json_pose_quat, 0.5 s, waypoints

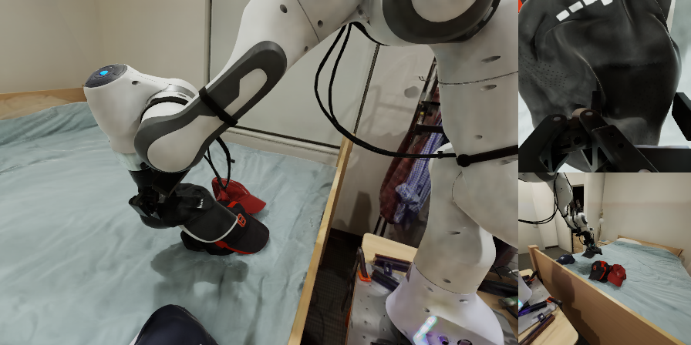R 623 105 202, 8 -39 -92, -7 92 -39, 61. Camera 199 529 570, 35 -84 -41, -90 -42 9
{"arm": {"position": [0.623, 0.105, 0.202], "rotation": [0.033, -0.042, 0.979, -0.198], "gripper": 0.061}}

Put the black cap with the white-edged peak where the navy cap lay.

{"arm": {"position": [0.675, 0.223, 0.126], "rotation": [0.063, -0.073, 0.987, -0.130], "gripper": 0.022}}
